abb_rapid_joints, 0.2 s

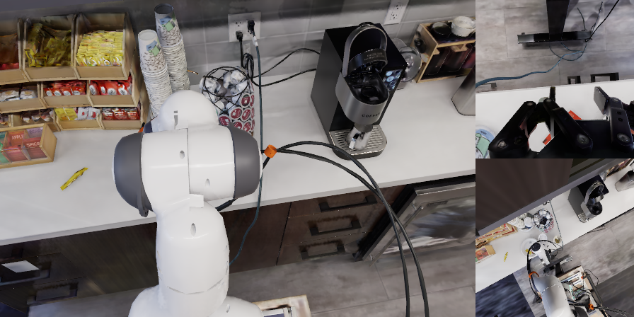R joints -15 15 15 -133 -5 130 5, 429 5 71, -32 2 -95, 4 100 0, 54. Camera -147 -64 1078, 58 -6 -81, -12 -99 -1
MoveAbsJ [-15.0,14.8,14.7,-133.4,-4.5,129.5,5.3], vmax, fine, tool0;
g_MoveTo 54.2;

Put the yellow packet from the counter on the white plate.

MoveAbsJ [-13.8,17.7,15.3,-129.8,-2.0,124.9,9.8], vmax, fine, tool0;
g_MoveTo 63.3;
